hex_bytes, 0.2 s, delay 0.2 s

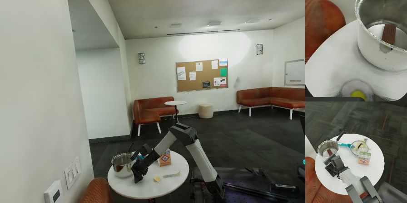R -155 633 909, -73 66 20, 27 0 96, 62. Camera 646, -1 14 99, 100 9 0

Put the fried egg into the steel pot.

9BD7F46F17CD8C47E94EA
